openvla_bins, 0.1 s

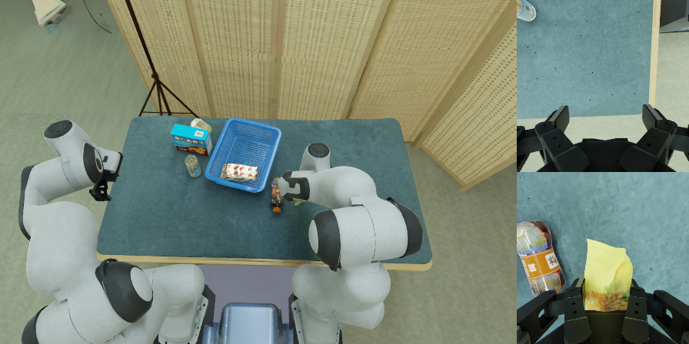R 192 86 1264, 0 48 88, 95 27 -15, 40. L -503 50 1051, -1 48 87, -5 87 -48, 85. Camera 1264, 0 -48 -88

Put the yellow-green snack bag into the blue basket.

118 116 128 128 129 131 122 128 128 128 128 128 128 255
